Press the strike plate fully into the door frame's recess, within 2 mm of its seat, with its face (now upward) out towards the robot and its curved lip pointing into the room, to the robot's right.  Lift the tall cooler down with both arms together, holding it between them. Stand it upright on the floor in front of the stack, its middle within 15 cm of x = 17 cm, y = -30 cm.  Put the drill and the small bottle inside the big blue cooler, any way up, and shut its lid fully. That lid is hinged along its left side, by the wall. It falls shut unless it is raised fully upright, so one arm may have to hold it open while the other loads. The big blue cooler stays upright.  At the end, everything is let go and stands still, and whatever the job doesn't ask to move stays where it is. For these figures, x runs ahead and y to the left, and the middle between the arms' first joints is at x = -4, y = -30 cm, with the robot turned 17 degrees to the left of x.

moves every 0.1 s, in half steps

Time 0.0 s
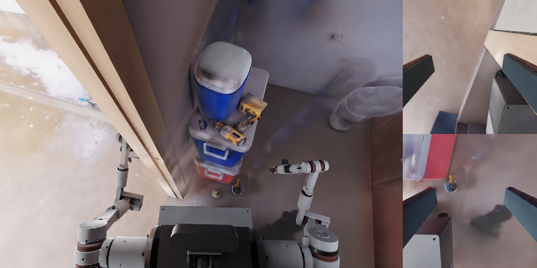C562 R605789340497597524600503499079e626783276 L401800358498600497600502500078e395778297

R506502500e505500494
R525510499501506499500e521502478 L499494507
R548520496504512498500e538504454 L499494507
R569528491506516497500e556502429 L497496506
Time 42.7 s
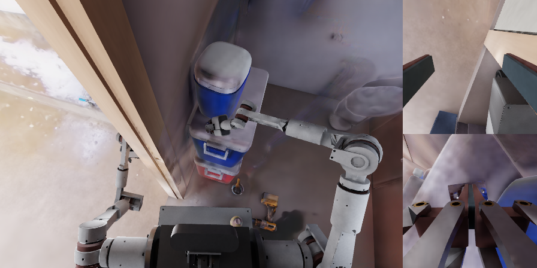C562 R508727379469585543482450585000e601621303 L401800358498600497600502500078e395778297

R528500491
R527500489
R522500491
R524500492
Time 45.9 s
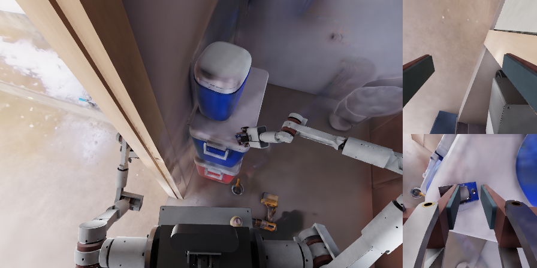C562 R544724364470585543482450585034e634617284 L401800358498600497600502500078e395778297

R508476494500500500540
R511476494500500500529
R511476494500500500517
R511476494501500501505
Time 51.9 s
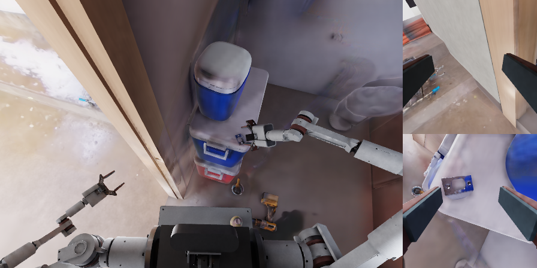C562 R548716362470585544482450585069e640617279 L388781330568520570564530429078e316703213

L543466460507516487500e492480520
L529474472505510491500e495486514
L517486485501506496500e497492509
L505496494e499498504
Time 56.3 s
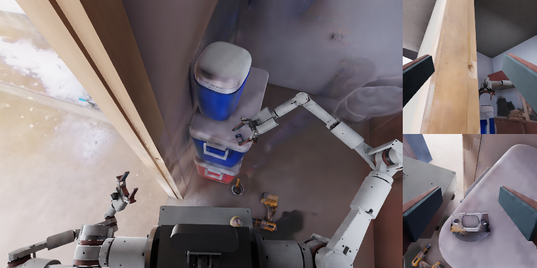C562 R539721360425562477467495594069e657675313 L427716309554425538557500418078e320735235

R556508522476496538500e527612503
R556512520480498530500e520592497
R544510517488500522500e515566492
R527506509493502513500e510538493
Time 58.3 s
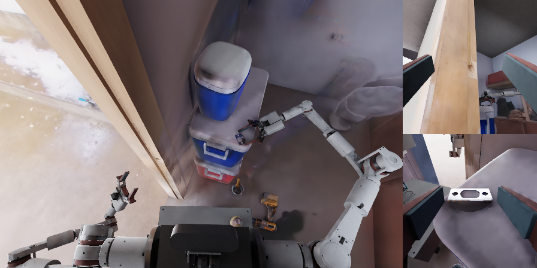C562 R545727362414541470467500594066e661696313 L427716309554425538557500418078e320735235

R500500500500500500474e500516500
R500500500500500500475e500516500
R499500501500500500483
R500500500499500499485
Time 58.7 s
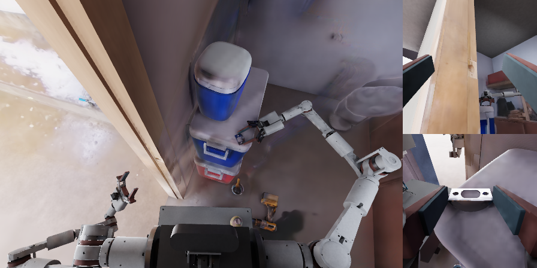C562 R545727362414541470467500594056e661698313 L427716309554425538557500418078e320735235

R500500500500500500485
R500500500500500500485
hold
hold
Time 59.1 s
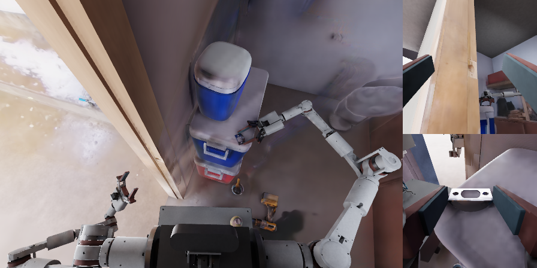C562 R545727362414541470467500594056e661698313 L427716309554425538557500418078e320735235

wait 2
R501486501e501494499
R507460504e501482499
R510456504e503480497
R504476501e503490497
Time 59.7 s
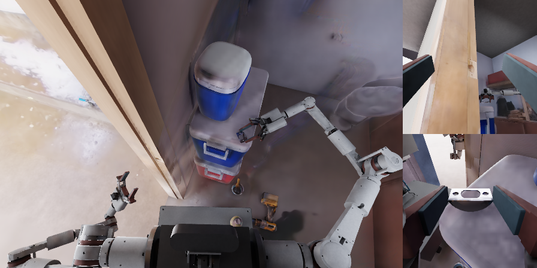C562 R546722363414541470467500594056e661696313 L427716309554425538557500418078e320735235

R500496500
hold
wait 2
R491498497503500497490e497496503
R467500485508496491490e486488512
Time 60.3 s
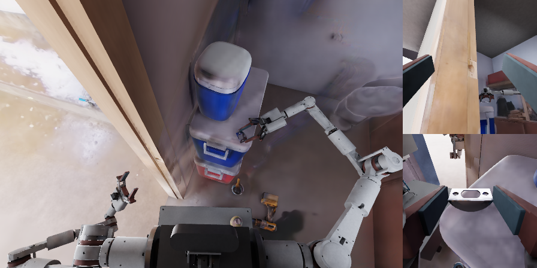C562 R544722362415544470466500594056e660694314 L427716309554425538557500418078e320735235

R435500469517488485490e470476524
R407498453525484479490e453462535
R391500441533480474490e440448540
R379498430543478472490e425436542
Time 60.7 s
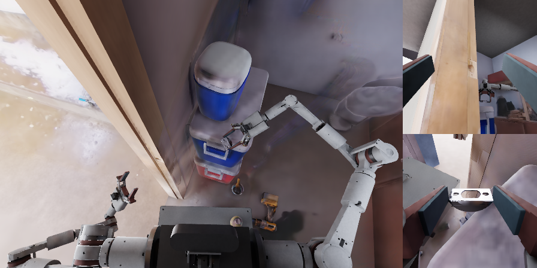C562 R524722352428564472455487588056e649685321 L427716309554425538557500418078e320735235

R372494423553478476490e416424539
R371492415562474478490e408414531
R374488409566472482490e397406524
R378486402569470491490e396404512
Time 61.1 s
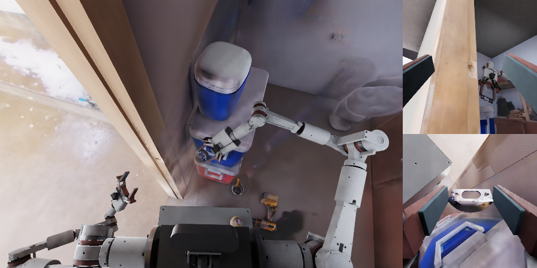C562 R496720335442581496437458565056e630667327 L427716309554425538557500418078e320735235

R385484389569466496490e392402500
R397488384564464499490e395406489
R410494374557460504490e399416479
R430502373550460506490e410426473
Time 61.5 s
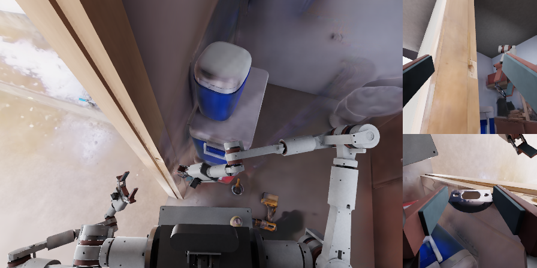C562 R475717310438576517427436521056e608649325 L427716309554425538557500418078e320735235

R447510379540462504490e418436470
R463514394530466503490e434450471
R481514421520476502490e453466477
R492510454511486502490e473480485
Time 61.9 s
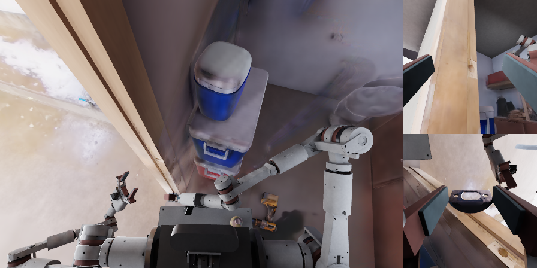C562 R467719291432571518427432492056e596639320 L427716309554425538557500418078e320735235

R497504483504494501490e489492495
R500502497
hold
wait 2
R500502503e497500500
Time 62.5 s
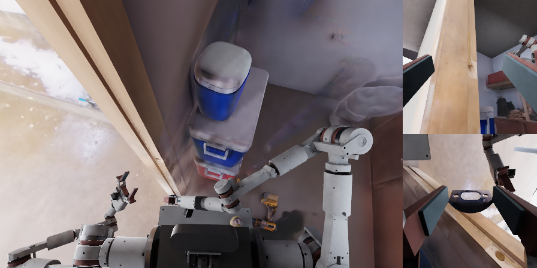C562 R467720290431570518428432490056e595639319 L427716309554425538557500418078e320735235

R498506511503502500490e495506506
R494510521504506501490e489518512
R492514529506508505490e489526517
R488516536507508507490e489534523
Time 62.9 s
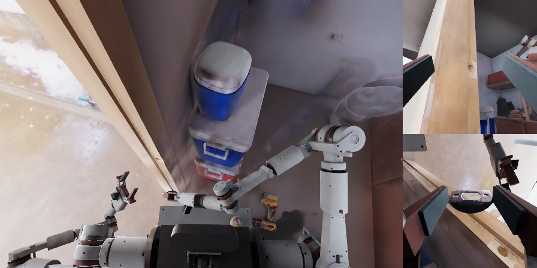C562 R465722295430567525429430490056e593643322 L427716309554425538557500418078e320735235

R484516540507508510490e487542526
R480512544507510513490e485550527
R479510546509512514490e481554529
R473504546508512518490e478560529
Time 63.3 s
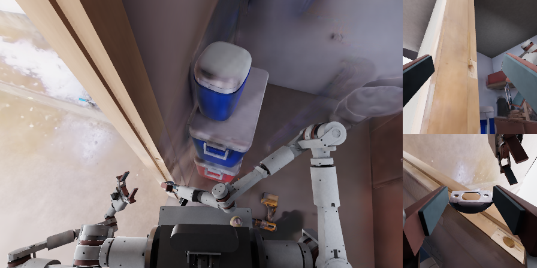C562 R461723306426558535436424491056e589653327 L427716309554425538557500418078e320735235

R471496539506512522490e480564528
R470488538506514525490e477566525
R467480532505514530490e474568522
R471474525502512532490e477570519
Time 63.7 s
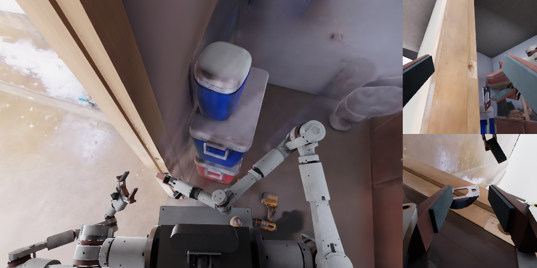C562 R454719315420539547453412493043e584667333 L427716309554425538557500418078e320735235

R474466522502512532494e479568516
R479462516500512533500e478566512
R482458510497510533500e480562509
R500500500500500500500
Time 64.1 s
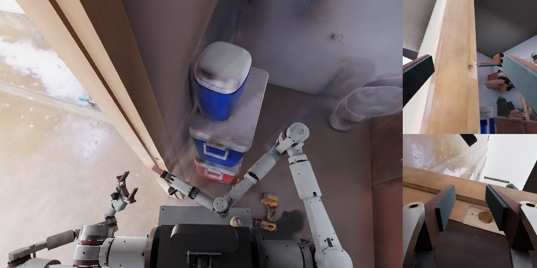C562 R451712318418522552471404496040e580679335 L427716309554425538557500418078e320735235

R500500500500500500500
R496480507500504511500
hold
hold
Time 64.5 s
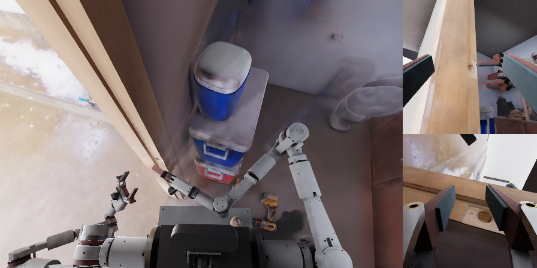C562 R451710320418520554474404496040e580680335 L427716309554425538557500418078e320735235

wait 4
L509510505500498506500e500498503
L532540513499492524500e493486507
L554578518500488547500e486470512
L561614519503486564500e483458515
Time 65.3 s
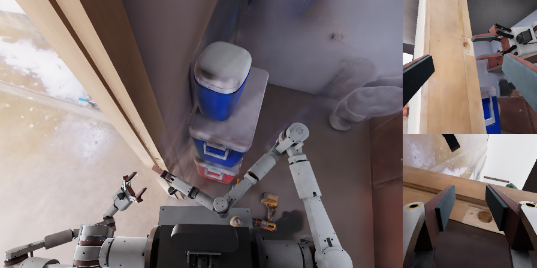C562 R451710320418520554474404496040e580680335 L435729312568440541561515422078e319731237

L556644517507484575500e482452516
L536662512511486579500e482448513
L510666504512490577500e483446509
L491650497511494570500e487452505
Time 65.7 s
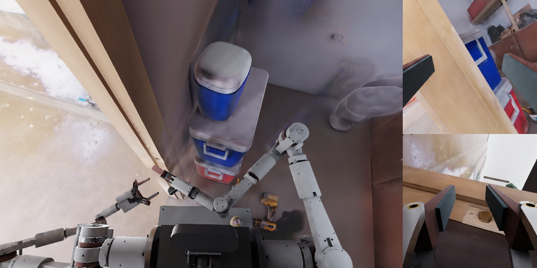C562 R451710320418520554474404496040e580680335 L441764314588484546546555430078e315721239

L481618493509498555500e492460500
L483568495505500530500e496478502
L490524499502500510500e497492500
L497504500
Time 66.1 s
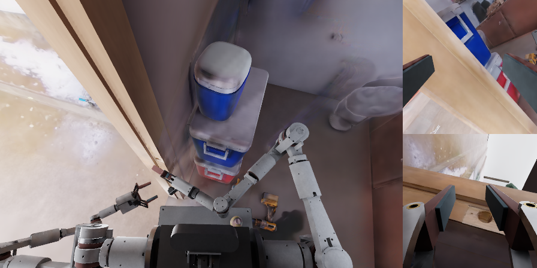C562 R451710320418520554474404496040e580680335 L439777313589500546535565432078e314716239

hold
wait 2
L501510501502500504500e500502503
L506536503505502515500e500506506
L510564504508504529500e502510510
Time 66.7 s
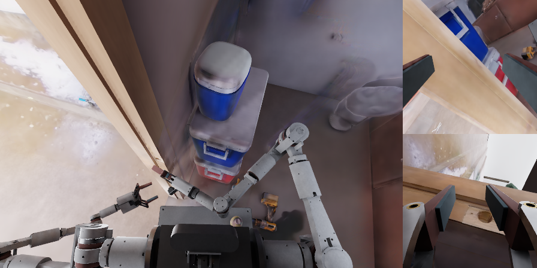C562 R451710320418520554474404496040e580680335 L439783313589507545527570434078e314717240

L511590505514508541500e503514517
L506606505516512548500e504518523
L496618504519514553500e504518525
L486618503519518556500e505518527
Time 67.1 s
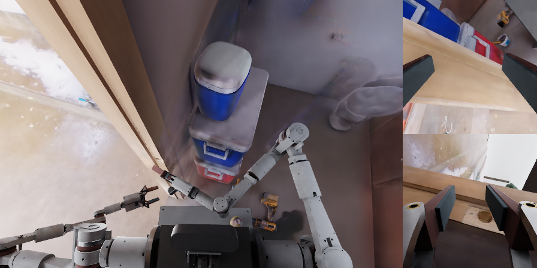C562 R451710320418520554474404496040e580680335 L438808314584537539491582443078e315720245

L479612502516520553500e504516528
L472596504516522548500e505514530
L469578501513520542500e504510525
L470558502511516532500e502506518
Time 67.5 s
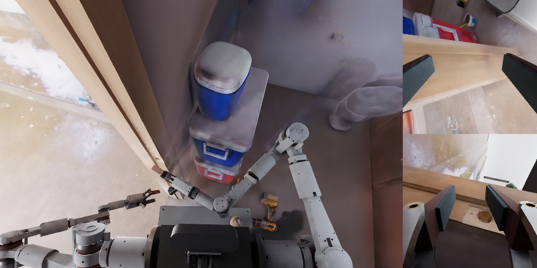C562 R451710320418520554474404496040e580680335 L431828314572561532454577456078e316722250

L484530502505510515500e502504513
L496508502503504506500e502502504
hold
hold
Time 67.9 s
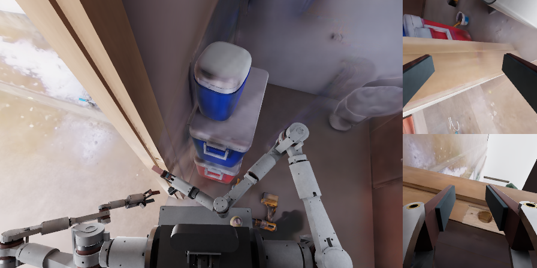C562 R451710320418520554474404496040e580680335 L430830314570564530449576459078e316723251

hold
hold
L501506501500502503500e503504506
L509524503500506508500e506516520
L517542505502512516500e515532533
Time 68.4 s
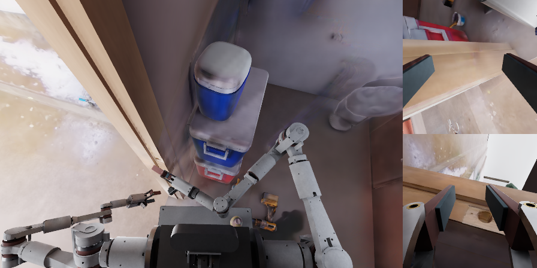C562 R451710320418520554474404496040e580680335 L431834314568568528444573461078e317726254

L523556505504520525500e521542550
L524564506504528531500e530548564
L524566506505532532500e536548575
L524560506505536535500e544544585
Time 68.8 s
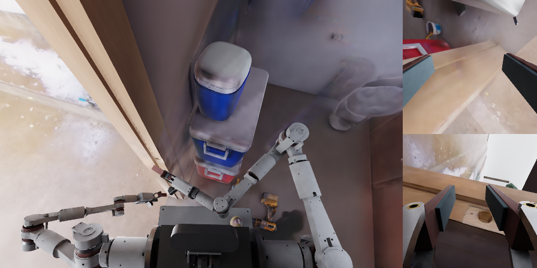C562 R451710320418520554474404496040e580680335 L434849315554582517420557478078e324735268

L514552505505540538500e548538586
L506542508507540537500e551530583
L503530511505538532500e550522578
L498520511504532528500e544514567
